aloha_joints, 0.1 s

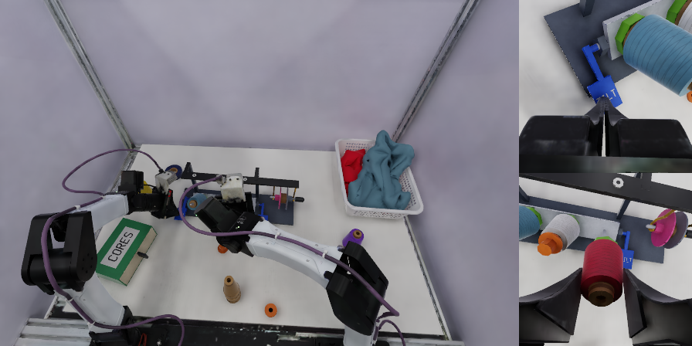R joints 59 107 85 -29 47 32, 334 23 163, 86 0 -51, 7 -99 13, 52. L joints 7 102 59 -16 36 21, 391 263 45, 49 -53 -70, -49 -83 29, 0. Camera -73 -54 849, 63 3 -77, 5 -100 0
[0.120, 1.786, 1.032, -0.272, 0.626, 0.361, 0.00, 1.026, 1.859, 1.487, -0.497, 0.821, 0.565, 0.56]

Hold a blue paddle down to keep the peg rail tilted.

[0.120, 1.786, 1.032, -0.272, 0.626, 0.361, 0.00, 1.016, 1.841, 1.429, -0.416, 0.804, 0.551, 0.13]
